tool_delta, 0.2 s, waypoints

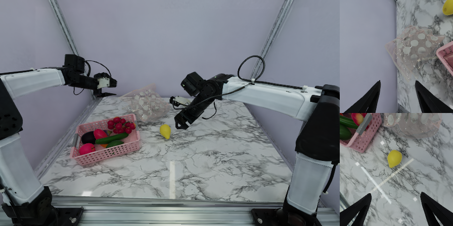R 70 409 423, -34 91 25, 63 2 78, 92. L -293 343 605, 62 52 59, 0 75 -66, 71. Camera 574, 1 65 76, 100 -2 0

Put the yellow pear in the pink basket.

R490503463503519494501 L516517501494486482506
